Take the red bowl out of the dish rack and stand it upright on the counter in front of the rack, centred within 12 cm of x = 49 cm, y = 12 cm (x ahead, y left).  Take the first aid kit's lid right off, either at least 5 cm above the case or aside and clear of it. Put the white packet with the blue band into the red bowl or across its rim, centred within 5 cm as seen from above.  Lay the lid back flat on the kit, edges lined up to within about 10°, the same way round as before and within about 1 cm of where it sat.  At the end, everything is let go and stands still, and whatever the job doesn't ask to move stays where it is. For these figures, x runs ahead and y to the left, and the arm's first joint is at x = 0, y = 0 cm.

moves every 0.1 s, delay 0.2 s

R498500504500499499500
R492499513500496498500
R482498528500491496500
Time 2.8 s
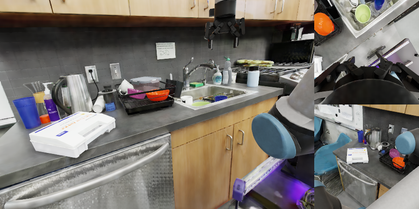C518 R568501413499600500599501486085

R467499546500485493500
R448503563500479490500
R426510577501474487500
R403521584501470485500
R418520566501476488500
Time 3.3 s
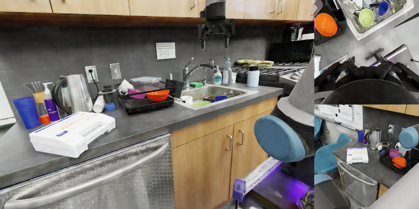C518 R561500423504600500600496497085

R400532564502474487500
R384544558503472487500
R404538544503478490500
R387550539503475489500
R377560529504474488500
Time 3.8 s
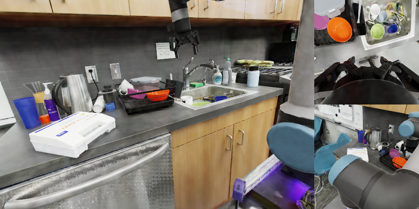C518 R534507445517598505596482524085

R401551520503480491500
R394558512504479490500
R398560504504480491500
R404559499504481492500
R421550496503485493500
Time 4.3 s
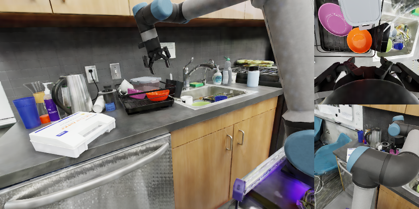C518 R502522453525596514585472544085

R445536495502489495500
R467523496501494497500
R483513497500496498500
R492508498
R496505498
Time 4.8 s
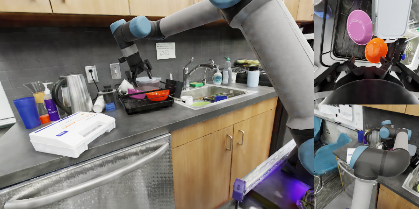C518 R481534453528594521576465554085

R498504499
R498503499
hold
hold
hold
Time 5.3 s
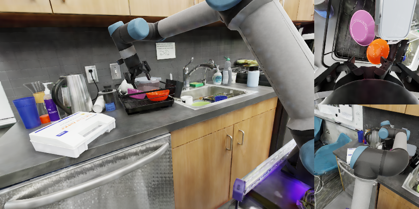C518 R479536453529593521575465556085

hold
hold
R503505501500501500460
R504510503500501500460
R506516504500501500460
R507520506
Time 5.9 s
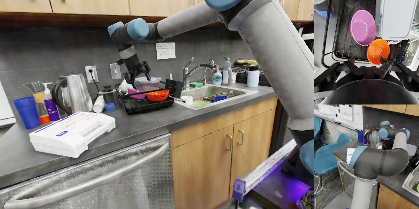C518 R479536453529593521575464556085

R508522506500500500463
R508522506500500500476
R508522506500500500489
R508520506500500500489
R508519506
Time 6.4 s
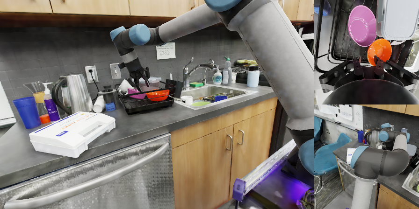C518 R480542454529593521575465556040

R507516505
R507515505
R506514504
R506513504
R506512503
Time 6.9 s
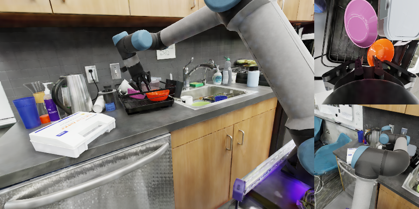C518 R481546455528594521575465556034

R505512503
R505511503
R505510503
R505510503
R505509503
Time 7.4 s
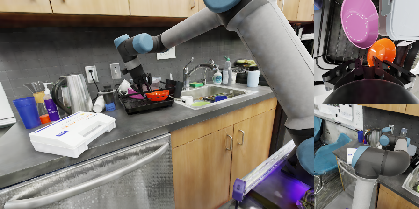C518 R482549456528594521575465556034

R505508503
R504508502
R504507502
R504507502
R504506502
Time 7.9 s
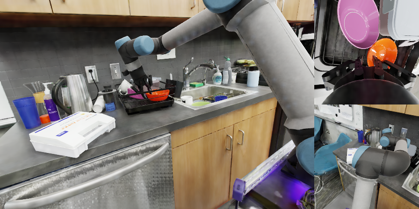C518 R483551456528594521575465556034

R504506502
R504506502
R504506502
R504506502
R504506502
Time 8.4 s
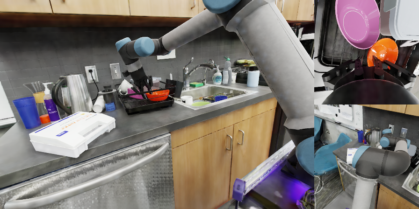C518 R483552456528594521575465556034

R504506502
R504506502
R503505502
R503505502
R503504502
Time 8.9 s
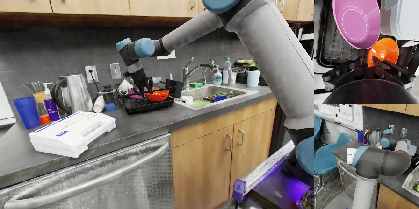C518 R484554457528594521575465556034

R503503501
R503503501500501500466
R503502501500501500466
R503502501500501500466
R502501501
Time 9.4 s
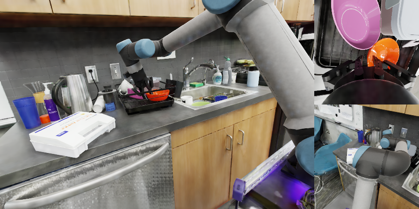C518 R484554457529594521575465556034

R501500501500500500480
R500500500500500500493
R500500500500500500493
R500500500500500500493
hold
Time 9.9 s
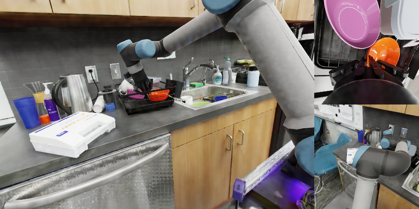C518 R484555457529593521575465555007

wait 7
R501494499497500499493
R501488498493500498493
R502482497490500496493
R502477497488500496493
R501477497489500496493
R502475497486500495493
R503475497484500494493
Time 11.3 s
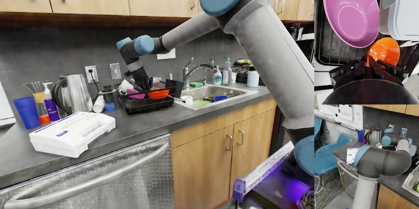C518 R485552457531594514575466558007

R504474497482500493493
R503479498485500495493
R505480497486499495493
R506480495487499495493
R507479494486499495493
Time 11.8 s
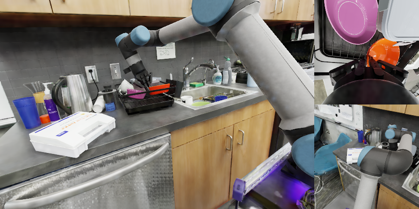C518 R486545456537593499573471562007

R508477493486500495493
R507480494488500496493
R508482492492500497493
R508484489495500499493
R510485486
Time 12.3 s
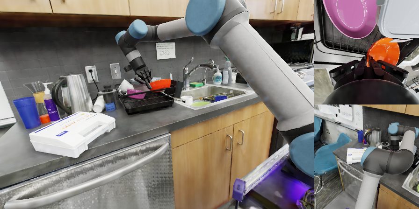C518 R489540454542590487571476566007

R510484484
R511483483501500501493
R512482482
R512482482
R511483483
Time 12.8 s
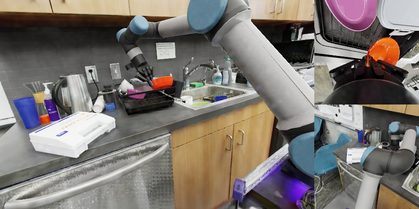C518 R492536451543589484571478567007

R511484482503499501493
R511486481505499502493
R512487480506499502493
R512487479507500503493
R512487479507500503493
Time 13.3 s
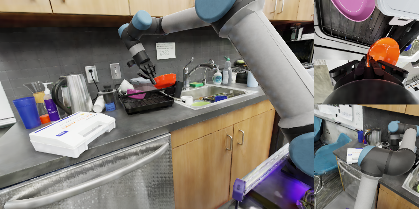C518 R496533446542589485571477566007

R512487478507500503493
R512488478507500503493
R512488478507499503493
R510490482506499503493
R510492483506499503493
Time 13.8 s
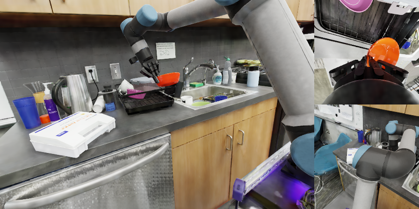C518 R500530440540591491572475565007

R511494483507499503493
R512496482507500503493
R513497480508500503493
R514498479508500503493
R512498481507500503493
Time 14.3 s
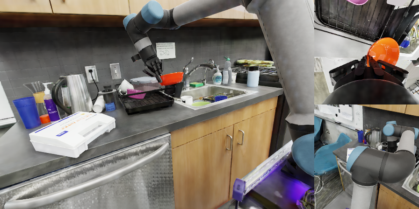C518 R504530436538592497572472563007

R512502482506499503493
R511505484506499503493
R511508484506499502493
R511510485506499502493
R511511484506500502493
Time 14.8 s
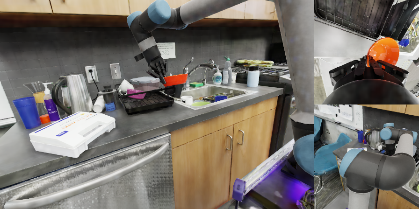C518 R508531431536593503573470561007

R511511484505500502493
R510509486505500502493
R509511488504499502493
R508513490504499502493
R507515491504499502493
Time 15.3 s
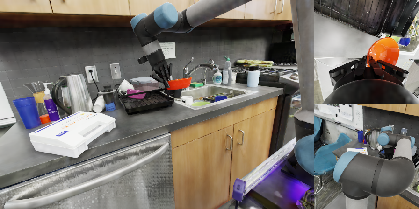C518 R511535427534594508574468560007

R507517492504499502493
R507518492504500502493
R507518492504500502493
R507518492504500502493
R507518493504499502493
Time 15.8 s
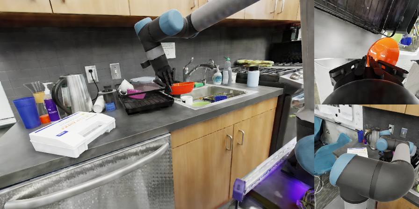C518 R514541425533594511574467559007

R506518495504499502493
R505519497504499502493
R504519498504499502493
R503520499504500502493
R503520500503500501493
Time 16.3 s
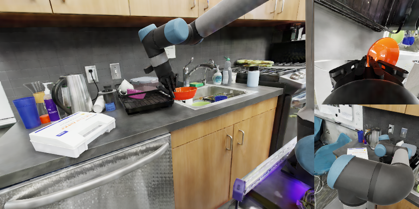C518 R517548423531594515575466557007

R503520501503500501493
R503519501503500501493
R503519501
R502518501502500501493
R502517501
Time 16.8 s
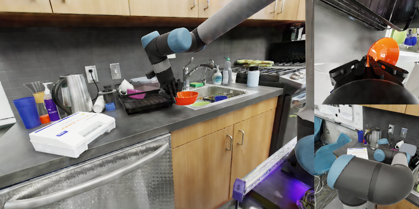C518 R518554424530594517575465556007

R501515501
R501514501501499501493
R500512501
R500511502
R500510501
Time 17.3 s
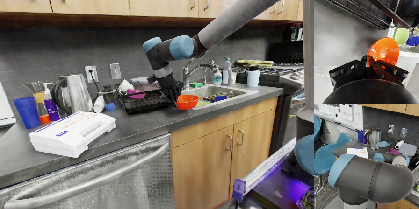C518 R518559424529594519575465556007

R500509501
R500508501
R500507501501500500493
R499506501
R499506501
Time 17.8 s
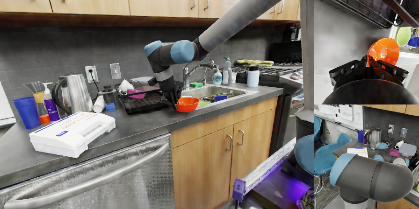C518 R519562424529594519575465556007

R499505501
R499504500
R499504500
R499504500
R499504500
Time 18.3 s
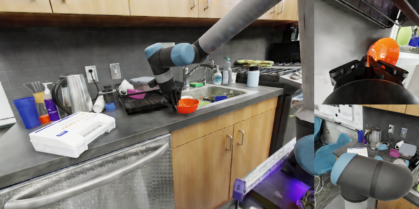C518 R519564425529594520575465556007

R499503500
R499503500
R499503500
R499503500
R499504501
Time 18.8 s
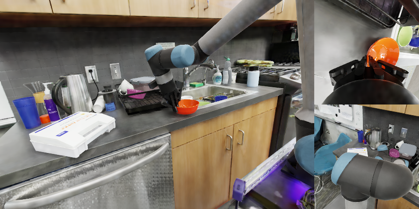C518 R519566425529594520575465556007

R500504501
R500503501
hold
hold
hold
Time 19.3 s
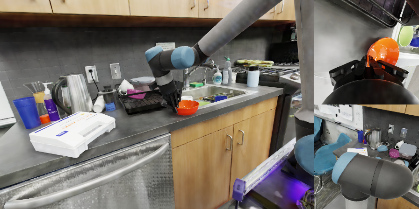C518 R519567425529594520575465556007

hold
R499500499501500500517
R499500499501500500517
R499500499501500500517
R499500499500500500517
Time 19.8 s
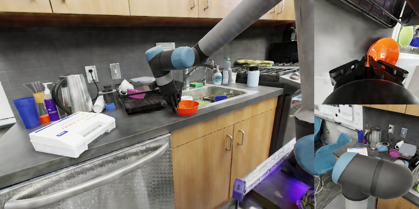C518 R519567425529594520575465556007

R499500499500500500507
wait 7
R498493500
R497488498
R495482497
R494478496
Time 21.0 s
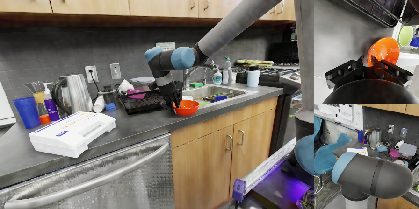C518 R519567425529593520575464555024

R493476496
R493475496
R493475496
R493475495
R493474495
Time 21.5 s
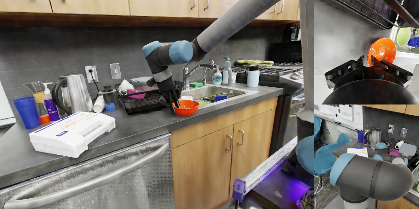C518 R517562423529593520575464556024

R493474495
R492473495
R492473495
R493475496
R495481497
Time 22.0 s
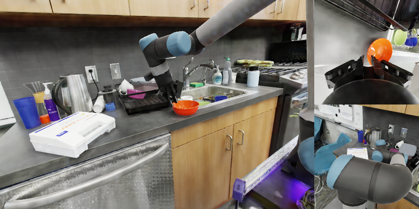C518 R515555422529593520575464556024

R497487498
R498491499
R499494499
R499496500
R500498500
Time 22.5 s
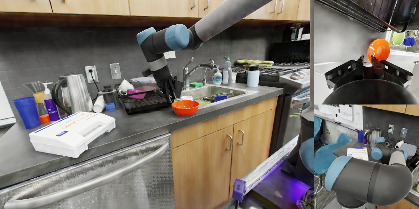C518 R513550421529593520575464556024

hold
hold
hold
hold
hold
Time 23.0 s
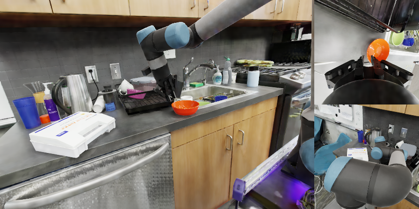C518 R513549421529594521575465555024

R498501500
R492501498500502502500
R482501496501505503500
R470500492501509506500
R456500488502513508500
R444499483502517510500
R433499478501521512500
R424499473501524513500
R417499467500527514500
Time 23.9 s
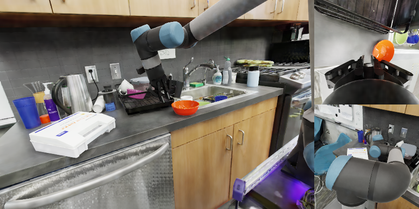C518 R504549418524595520583469547024

R412500460499529514500
R409501454498530514500
R408501448497531514500
R409502443496531513500
R412503440495530512500
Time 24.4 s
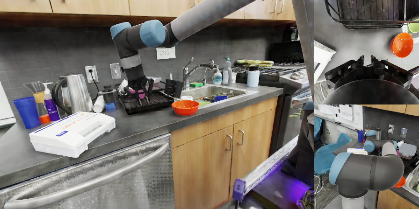C518 R479548408515598515596482521024

R417503438494530511500
R423504437494528509500
R431504439494526508500
R439504443494523506500
R449504449494520505500
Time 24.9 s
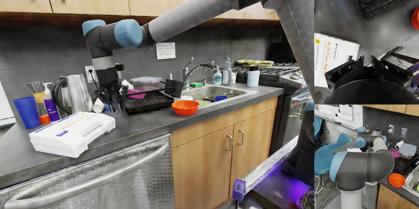C518 R454548391505600507599495491024

R459504458495516504500
R471504468496512502500
R481504479497508501500
R489503488498505500500
R494503493
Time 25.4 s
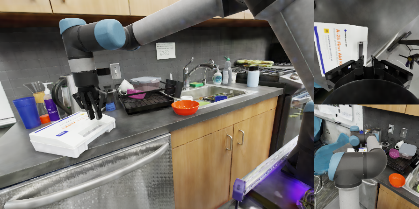C518 R439548377500600501596500472024

R497503497
R498503498
R499503499
R499503499
R500502499
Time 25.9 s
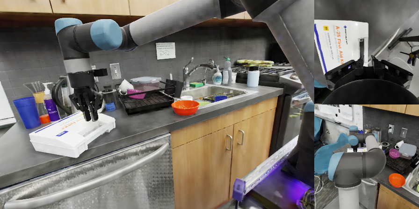C518 R437549374500600500595500468024

hold
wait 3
R501502506
R501504511
R501504513
R501508514
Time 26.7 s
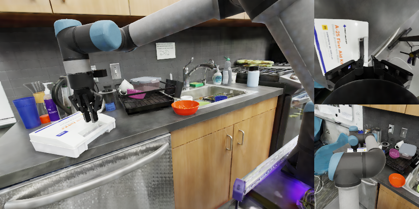C518 R437549374500600499595499468024

R502511514
R502513513
R502515510
R502515508
R501515505
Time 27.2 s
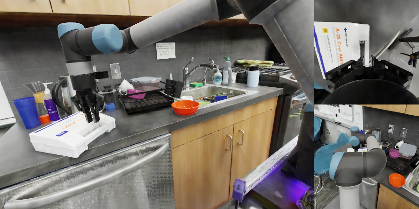C518 R437551377500600500595500469024

R501514504
R501513503
R501512503
R501512503
R502511503
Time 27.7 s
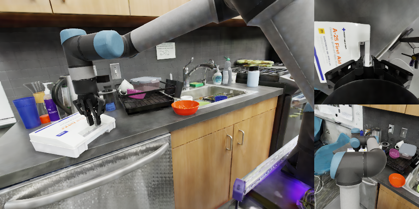C518 R437555378500600500595500469024

R502510503
R502509503
R502508503
R501508503
R501507503
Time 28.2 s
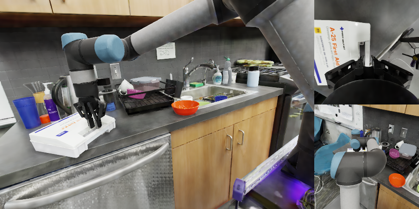C518 R437558378500600500595500469024

R501507503
R501506503
R502506503
R502506503
R502506503
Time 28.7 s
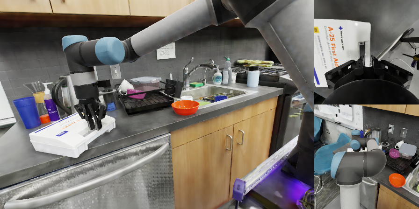C518 R437559379500600500595500469024

R502506503
R501506503
R501506503
R501506503
R501505503
